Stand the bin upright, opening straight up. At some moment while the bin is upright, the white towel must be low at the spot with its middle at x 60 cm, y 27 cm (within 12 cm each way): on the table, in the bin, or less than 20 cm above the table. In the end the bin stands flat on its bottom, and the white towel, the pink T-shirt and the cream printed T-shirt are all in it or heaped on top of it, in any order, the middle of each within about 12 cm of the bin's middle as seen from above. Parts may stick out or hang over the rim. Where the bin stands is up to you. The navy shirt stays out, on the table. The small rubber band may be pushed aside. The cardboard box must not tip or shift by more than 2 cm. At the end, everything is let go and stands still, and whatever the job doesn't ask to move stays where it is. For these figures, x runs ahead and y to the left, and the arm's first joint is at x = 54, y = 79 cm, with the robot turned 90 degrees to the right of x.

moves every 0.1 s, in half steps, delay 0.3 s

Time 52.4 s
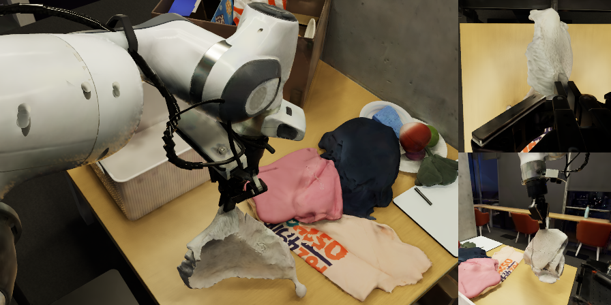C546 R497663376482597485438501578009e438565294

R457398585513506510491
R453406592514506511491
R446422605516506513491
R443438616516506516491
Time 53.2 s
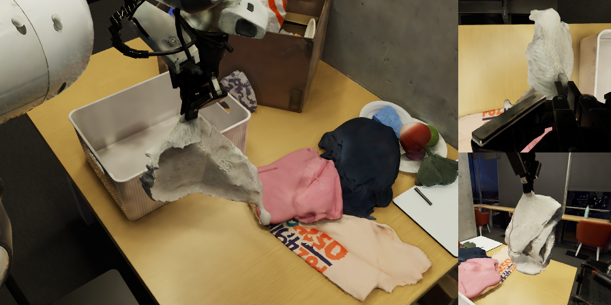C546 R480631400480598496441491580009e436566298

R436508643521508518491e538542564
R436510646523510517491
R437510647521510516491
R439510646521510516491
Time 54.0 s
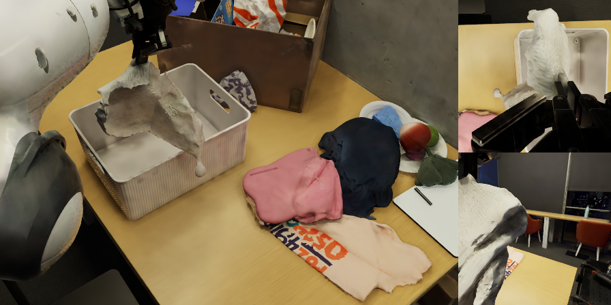C546 R456628434470595511447474581009e442574312

R459560631516510510491
R469588622513508507491
R484614598510506504491
R496630581507506504491
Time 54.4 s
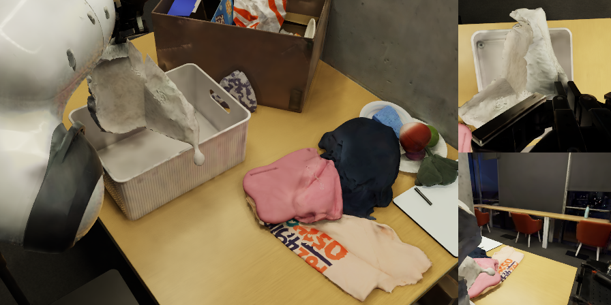C546 R444629452465592520451464579009e443580321

R503636568506506503491
R504638558504506501491e506552542
R504640552504504499491e503550542
R500640548
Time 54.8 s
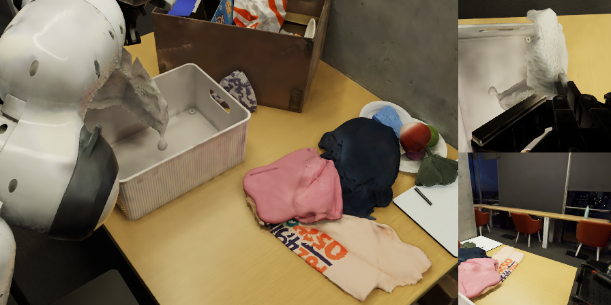C546 R438644464463590523453460579009e444588329

R494638548506500497491
R496638547506500497491
R500642542506500497491
R503642542506500497491
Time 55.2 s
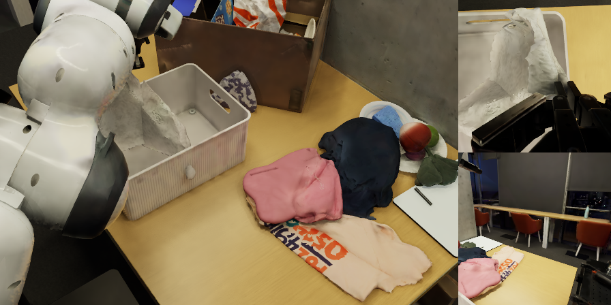C546 R436662470462590523455460580009e445595335

R520624517507496490491
R535604496509492483491
R548582472510488479491
R552566453509486477491
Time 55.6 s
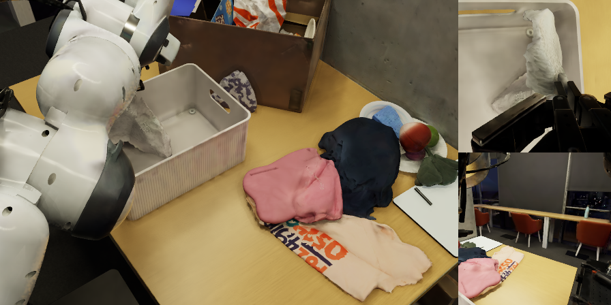C546 R434680473462590523455461580009e445602340

R552562442507486476491
R555562434506486475491
R552570428504486473491
R554586424503486472491
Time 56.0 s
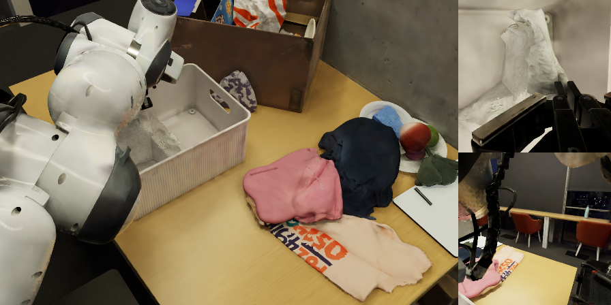C546 R438692472468591525449461577009e446604340

R557596424501488473491e500470480
R560606424499488473491
R555602431496492479491
R548596444494494486491
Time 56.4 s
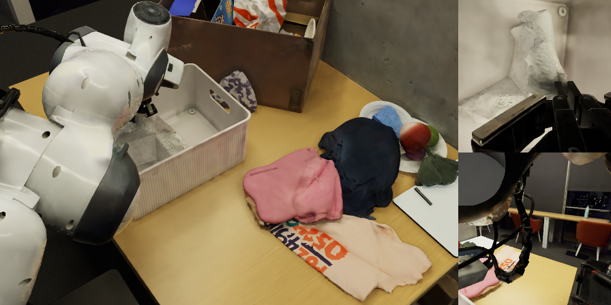C546 R441693468475593527441463572009e447598337

R538586456496496490491
R520558477500496494491
R507534490
R503524494
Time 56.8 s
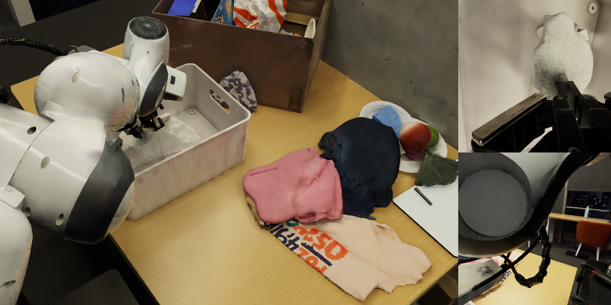C546 R446701461481595525437469571009e446595335

R504520496
R503516497
R503510500
R501504501
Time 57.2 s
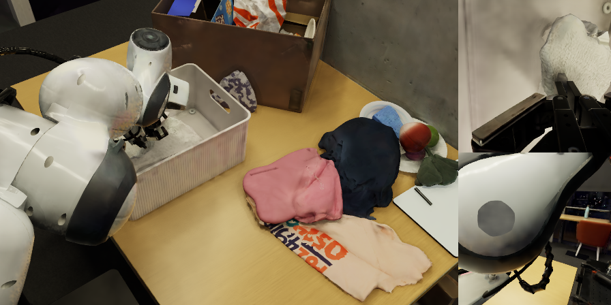C546 R448705459483595525435470570009e447596335

hold
hold
hold
hold
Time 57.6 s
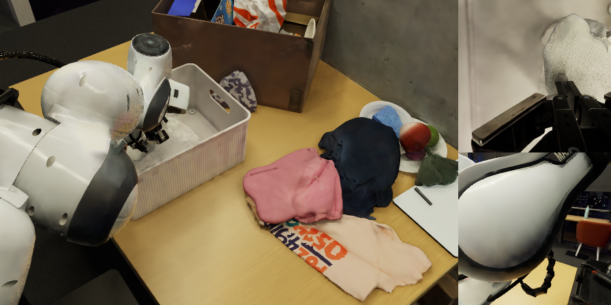C546 R448707458483595525435470569009e447596335

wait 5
R500498503500500500536
R500498503500500500536
R500498503500500500535
R500498503500500500526
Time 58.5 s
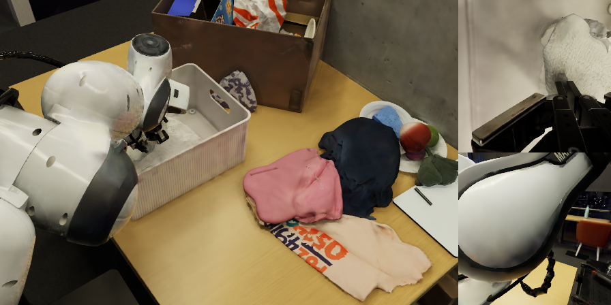C546 R448707458483595525435470569009e447596335

R501498501500500500517
R500500500500500500508
hold
hold
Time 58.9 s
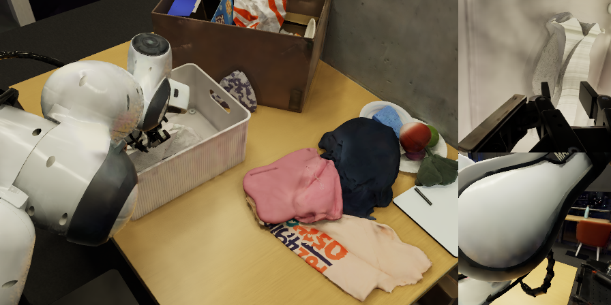C546 R448707459483595525435470569041e447596335

hold
hold
hold
hold
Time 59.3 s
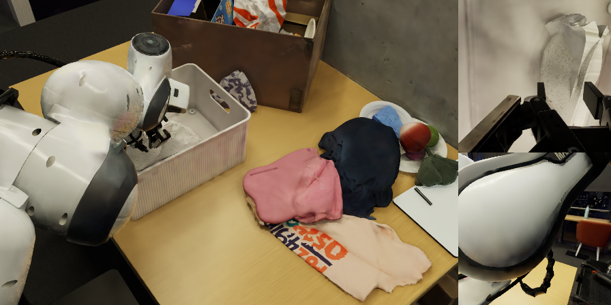C546 R448707459483595525435470569046e447596335

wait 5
R500470500
R500438500
R501392499
R499354493
R521344470497508503500
R543348449499516504500
R581398420500528506500
R609448394501536507500
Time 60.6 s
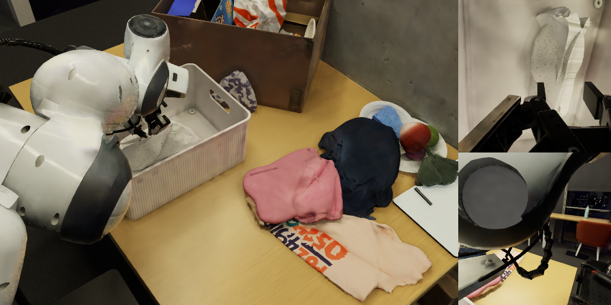C546 R449694461484595527434469568046e446592332

R623488374503542508500
R629506372507544507500
R628512373508544506500
R625510376510544504500
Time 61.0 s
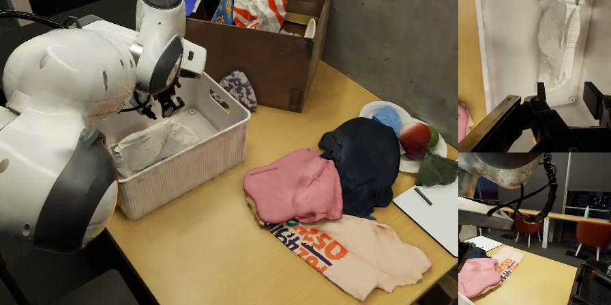C546 R462679455487594531442467575046e446583323

R620522386511544503500
R620534394511542503500
R615556411510540501500
R609574425508536503500e524512493
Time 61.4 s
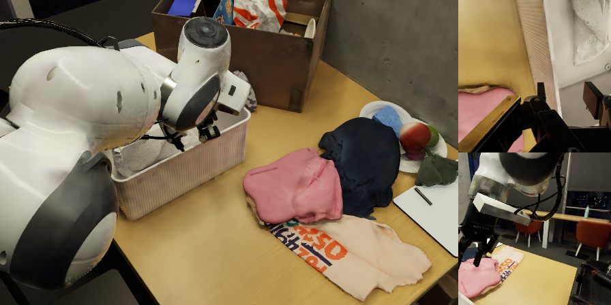C546 R485681439492592537462463584046e449578314

R602588444510534504500e537528509
R598598459510534504500
R591598472511530503500
R583594479511528503500
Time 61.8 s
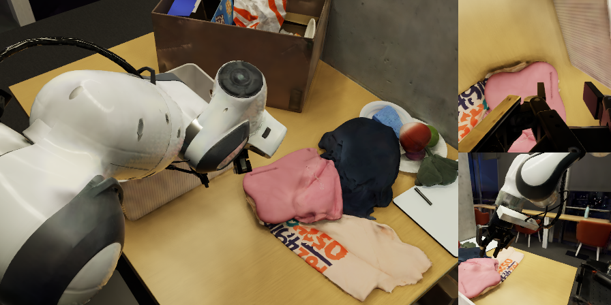C546 R505689426500591542479459589046e452578310

R568576489508522503500
R559558494508518503500
R541530501508512503500
R525512506506508503500
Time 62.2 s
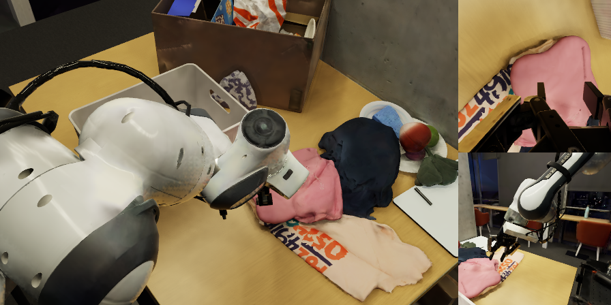C546 R518704419506589544493456590046e459584312

R514500509506506503500
R507494510504504501500
R504496507
R503498506
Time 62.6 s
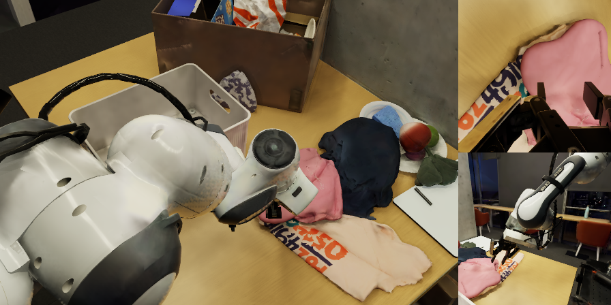C546 R524710418508589545498455589046e463589313

R501498504
R500500506
R500500506
R499502504
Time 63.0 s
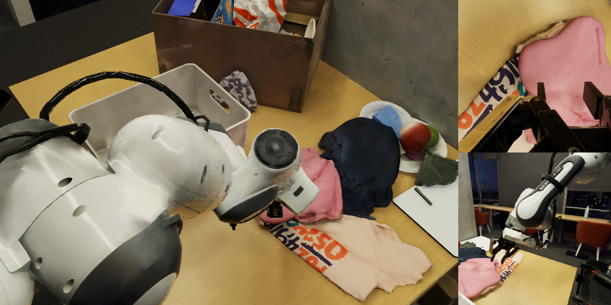C546 R525709418509588546499454589046e463589313

hold
hold
hold
hold
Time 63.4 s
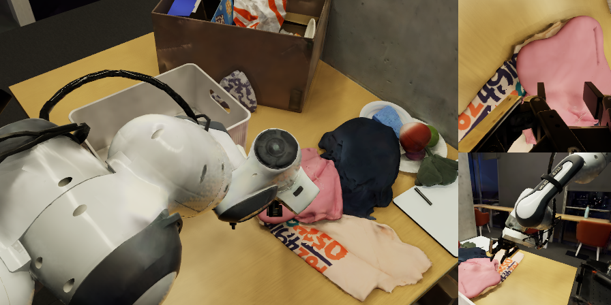C546 R524709419509588547500453588046e463589313

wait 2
R507522499
R513546496
R520574494
R527592493
R527594496
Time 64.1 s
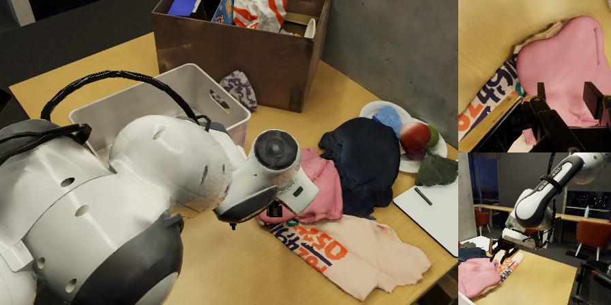C546 R525710419509588547499453588046e464590314

R523586497
R518564501
R513546501
R511530503
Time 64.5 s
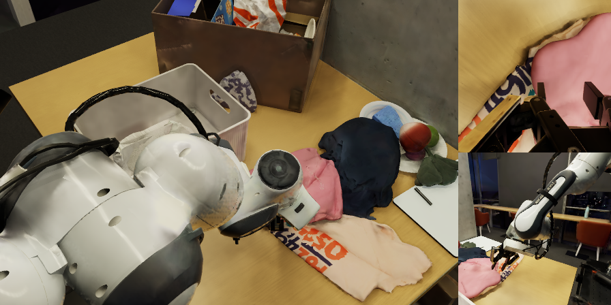C546 R527724418508588546500453588046e469598316

R508522503
R507514501501498499460
R506508500499498499460
R504502499499498499460
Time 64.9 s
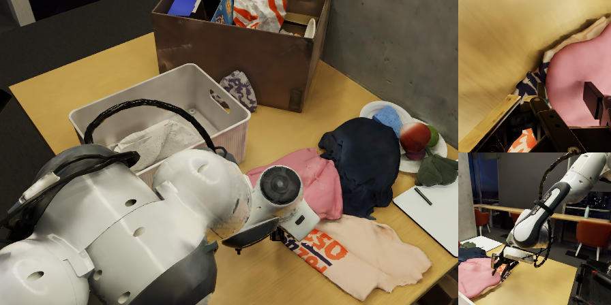C546 R527730418508588547500453588046e472603318

R503500500500498500467
R500502497500498500476
R500502497500498500481
R500500497500498500484
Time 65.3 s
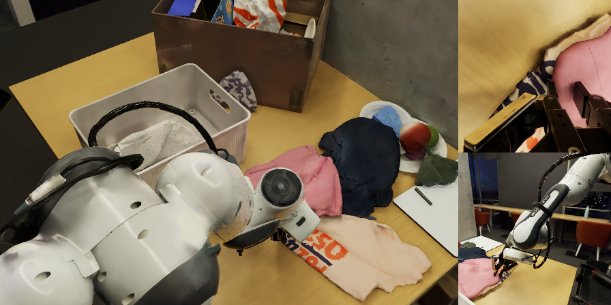C546 R528731419508588547500453588022e472604318

R500500497500498500484
R500500497500500500484
hold
hold
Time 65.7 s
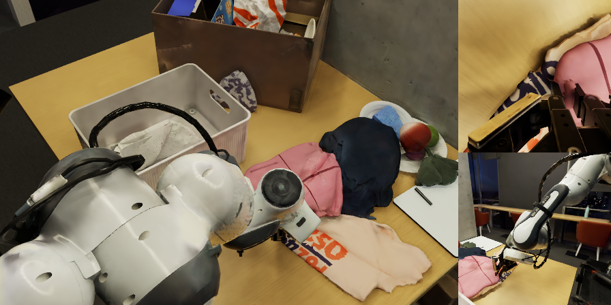C546 R528732418508588547499453588016e472604318

hold
hold
hold
hold
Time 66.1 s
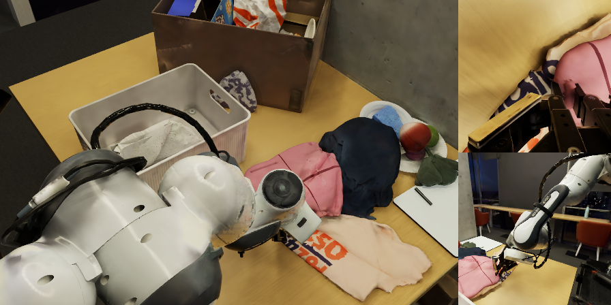C546 R528732418508588547499453588016e473605317

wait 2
R493474493
R486448486
R479420479
R472396469
R466376463496498501490
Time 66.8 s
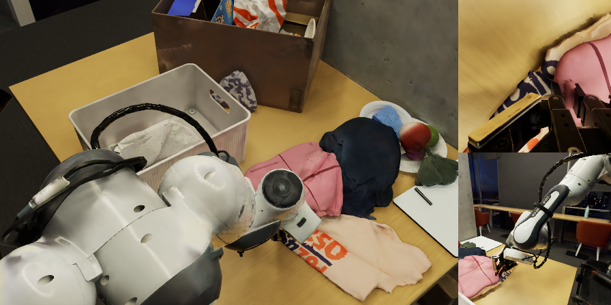C546 R528731419508588548500452588016e473604317

R462366459494498503490
R453352459492498506490
R446340457490498507490
R441330460490496507490
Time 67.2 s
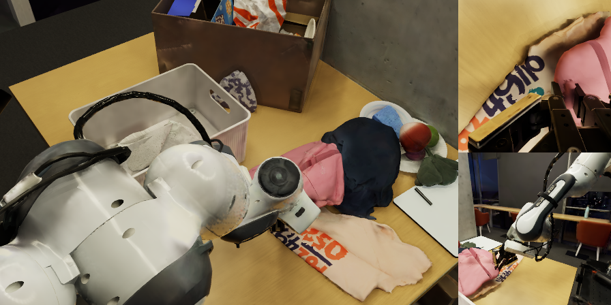C546 R527720418509587549499451587016e469596314

R436324462491496508490
R436322462490496510490
R435324463490498510490
R438326466491498508490
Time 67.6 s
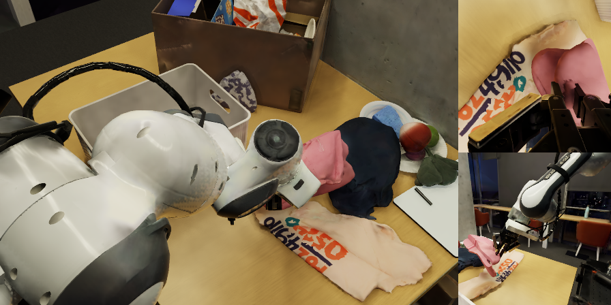C546 R521695416507588547498453588016e458581307

R438328469493498510490
R436328470494498511490
R439326476494496511490
R434326487494496511490
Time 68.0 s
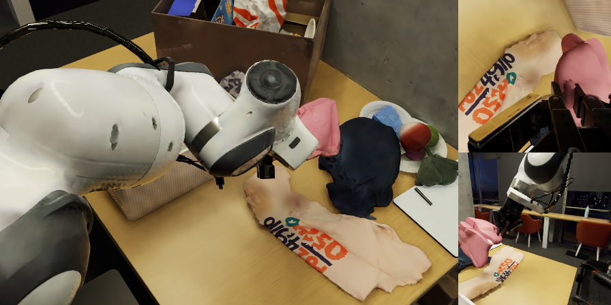C546 R516673414504590544498456590016e446571301

R426328500496496513490
R404346522496494516490
R387364542496492516490
R368400566494492517490
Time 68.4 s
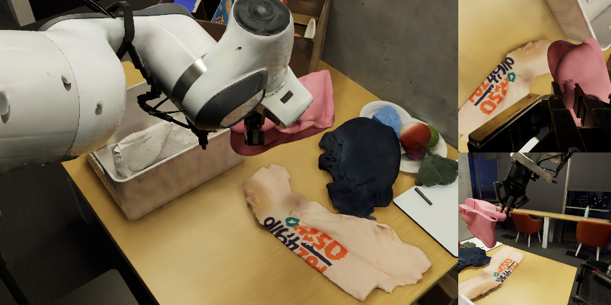C546 R509650411501592540498460592016e434564295

R357430583494490517490
R354462592491490517490
R358484599490490516490
R364498604490490516490
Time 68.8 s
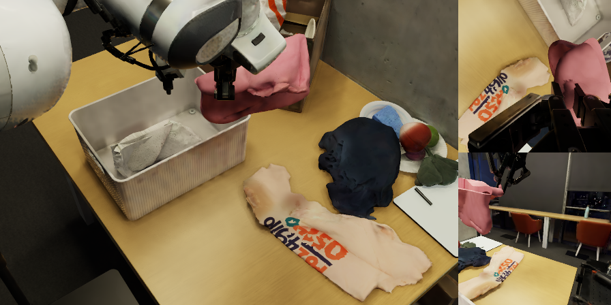C546 R494632417496593537499463593016e428563294

R367502607491490517490
R370502607490490518490
R371500609490492518490
R382498600491492517490e532548589
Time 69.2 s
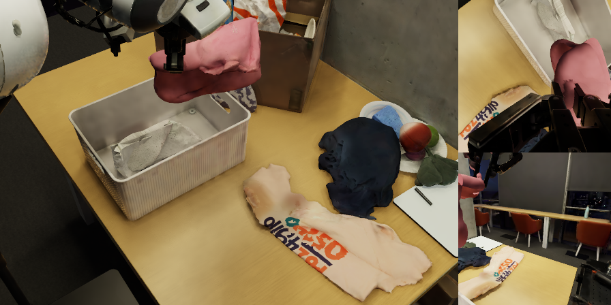C546 R472630430490594533497466594016e429564299

R392496593493492516490e525550588
R415494573493492513490
R433492558493494510490
R462488538494494508490
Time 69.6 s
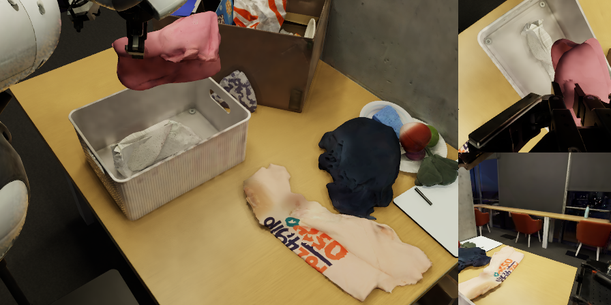C546 R453632444484594529497470595016e433569308

R480486523496496507490
R491486511496496504490
R493486504
R492486503
